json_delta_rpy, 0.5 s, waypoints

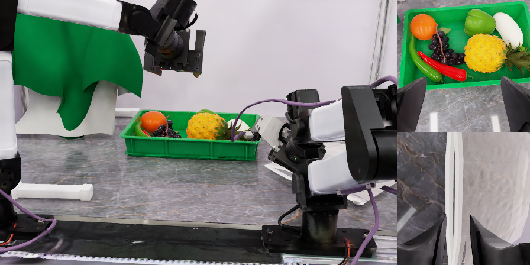R 224 -308 50, 78 5 -62, 56 -50 66, 27. L 334 -7 251, 92 -8 -39, -10 -100 -2, 84. Camera -733 -149 489, 93 8 -35, 9 -100 0

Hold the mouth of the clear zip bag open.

{"right": {"position": {"x": 5.4, "y": 1.0, "z": -11.7}, "rotation": {"roll": 0.3, "pitch": -0.4, "yaw": 0.0}, "grip": 0.31}}
